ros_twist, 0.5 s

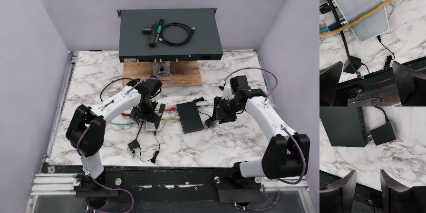R 246 -229 113, 23 33 -92, 7 -94 -32, 40. L 243 86 97, 4 -15 -99, -33 -94 13, 89. Camera -156 40 965, 49 -1 -87, -2 -100 0

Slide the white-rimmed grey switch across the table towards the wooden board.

right_twist: {linear: {x: 0.000, y: 0.000, z: 0.000}, angular: {x: 0.00, y: 0.00, z: 0.00}}
right_gripper: {position: 0.040}
left_twist: {linear: {x: 0.012, y: 0.053, z: 0.022}, angular: {x: -0.40, y: -0.45, z: -0.53}}
left_gripper: {position: 0.090}
